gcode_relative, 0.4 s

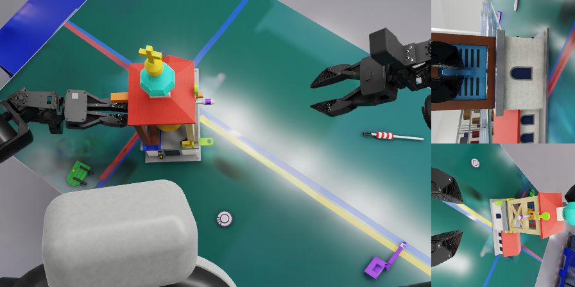R 445 -300 292, 1 71 -70, 100 -2 0, 42. L 431 106 158, 9 -95 -28, 100 10 0, 8. Camera 78 -111 1114, 29 2 -96, 6 -100 0

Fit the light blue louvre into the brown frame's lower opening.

T1 G91 G1 X0.0 Y0.0 Z0.0 A0.0 B0.0 C0.0 S42.2
T2 G91 G1 X-0.3 Y-0.9 Z-0.6 A-0.9 B-0.2 C-0.1 S0.0
